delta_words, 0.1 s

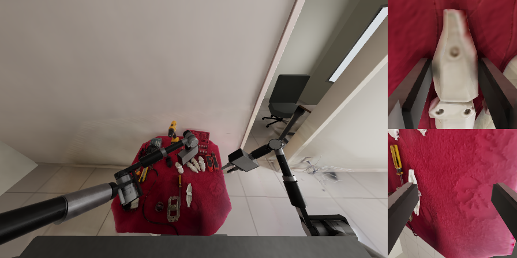R 194 602 348, -64 77 0, 77 64 -1, 50. L -36 706 455, 0 100 0, 70 0 72, 29. Base. Camera 718, 0 63 77, 100 0 0

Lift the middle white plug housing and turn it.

R tipaway 0 open 1 L left 1 up 2 near 1 tipaway 0 close 29 B500500500
